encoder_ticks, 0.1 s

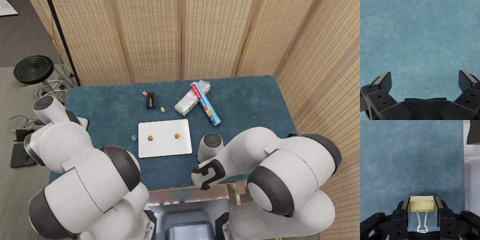R joints 6 -2 28 -170 4 168 73, 269 -76 43, 0 0 -100, -100 -3 0, 29. L joints 53 -16 -14 -151 -6 135 89, 319 507 198, 0 0 -100, -100 1 0, 85. Camera -97 45 1128, 51 0 -86, 2 -100 1
2114,2030,2371,117,2094,3964,2881,29,2647,1862,1889,330,1984,3582,3059,85

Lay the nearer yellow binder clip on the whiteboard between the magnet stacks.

2137,1983,2373,113,2169,3923,2832,0,2647,1862,1889,330,1984,3582,3059,85
